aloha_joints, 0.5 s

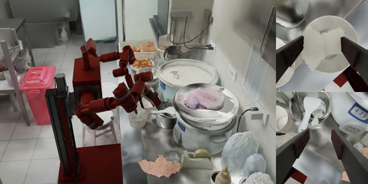R joints 33 61 -10 -100 99 70 45, 420 -214 244, 44 23 -87, 46 -89 0, 42. L joints -20 112 5 -85 -89 71 -61, 333 -75 117, 27 -25 -93, -74 -67 -4, 62. Camera 116 -1551 1293, 11 82 -56, 99 -14 0
[-0.342, 1.947, 0.082, -1.492, -1.557, 1.232, -1.062, 0.66, 0.582, 1.068, -0.182, -1.743, 1.733, 1.214, 0.777, 0.44]

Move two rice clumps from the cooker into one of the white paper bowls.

[-0.201, 1.983, 0.195, -1.444, -1.519, 1.161, -1.060, 0.63, 0.578, 1.071, -0.179, -1.729, 1.739, 1.218, 0.763, 0.44]
